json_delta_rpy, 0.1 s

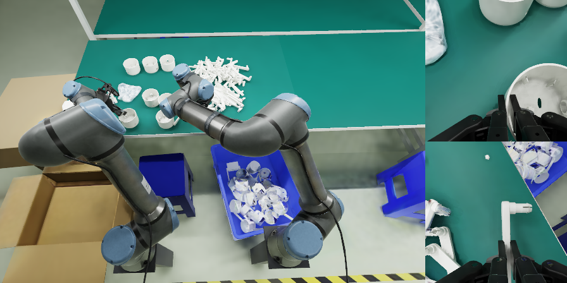R 634 21 69, -3 -30 -95, -89 44 -11, 7. L 662 451 65, 29 -35 -89, -68 -73 6, 7. Camera -91 -3 1043, 50 -1 -87, -3 -100 0

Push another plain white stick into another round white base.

{"right": {"position": {"x": -15.5, "y": 16.0, "z": 2.5}, "rotation": {"roll": 2.6, "pitch": -0.9, "yaw": -8.4}, "grip": 0.00}, "left": {"position": {"x": 3.5, "y": -3.6, "z": -1.1}, "rotation": {"roll": -0.2, "pitch": -0.1, "yaw": -6.3}, "grip": 0.00}}
